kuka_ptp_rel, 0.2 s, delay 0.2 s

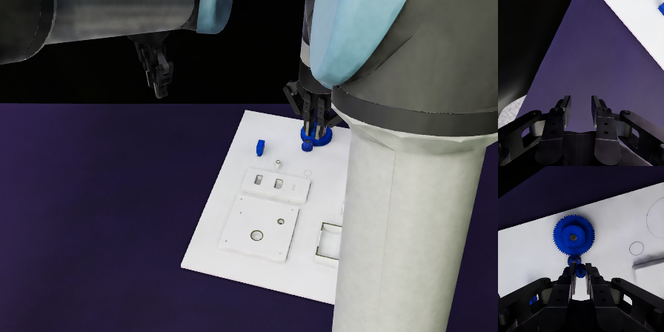R joints -181 -68 108 -130 -90 30, 566 -128 67, 1 0 -100, -52 -85 0, 12. L joints -201 -67 95 -118 -90 40, 620 158 128, 0 0 -100, -87 -49 0, 26. Camera -115 -3 713, 67 0 -74, -1 -100 0

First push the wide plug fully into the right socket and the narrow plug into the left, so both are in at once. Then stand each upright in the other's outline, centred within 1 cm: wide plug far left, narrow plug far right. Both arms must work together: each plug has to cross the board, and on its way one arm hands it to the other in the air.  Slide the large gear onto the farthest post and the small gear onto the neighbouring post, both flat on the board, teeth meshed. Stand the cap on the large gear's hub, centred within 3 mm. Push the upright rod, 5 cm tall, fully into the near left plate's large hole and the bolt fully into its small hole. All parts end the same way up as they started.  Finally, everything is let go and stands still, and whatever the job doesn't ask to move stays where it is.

R: PTP_REL {A1 0.04, A2 -0.25, A3 0.42, A4 -0.17, A5 0.00, A6 0.05}
R: GRIP(0.5)
L: GRIP(26.2)
